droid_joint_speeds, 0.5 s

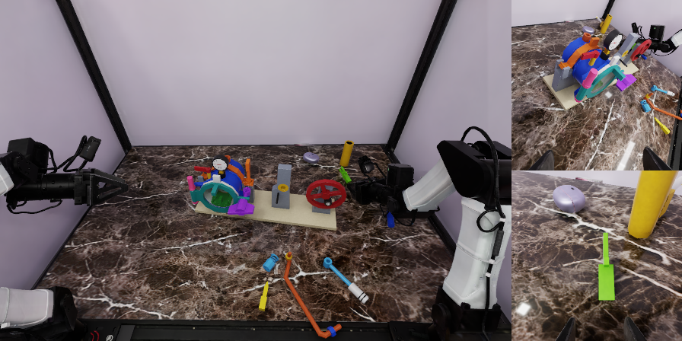R joints 3 116 43 44 -22 -11, 469 -345 23, 82 35 -45, 38 -92 -2, 37. L joints 18 68 53 -53 66 40, 264 323 221, 43 -82 -38, -72 -56 41, 71. Camera -173 -25 634, 76 3 -65, 2 -100 -2

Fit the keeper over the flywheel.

[0.02, 0.05, 0.05, 0.00, 0.02, 0.01, 0.62, 0.00, 0.00, 0.00, 0.00, 0.00, 0.00, 0.26]
